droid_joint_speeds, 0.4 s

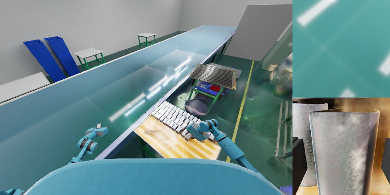R joints 117 -83 65 70 24 -78 -117, 477 -362 38, 19 21 -96, -66 -70 -28, 51. L joints -80 -90 105 -101 18 46 -22, 534 417 96, 74 1 -68, 1 -100 0, 72. Torso joints 432. Base. Camera 58 0 905, 73 2 -68, 0 -100 -3

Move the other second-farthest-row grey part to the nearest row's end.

[0.05, 0.06, 0.03, 0.28, 0.06, -0.31, 0.07, 0.34, 0.00, 0.00, 0.00, 0.00, 0.00, 0.00, 0.00, 0.00, 0.000, 0.000, 0.000, 0.000]
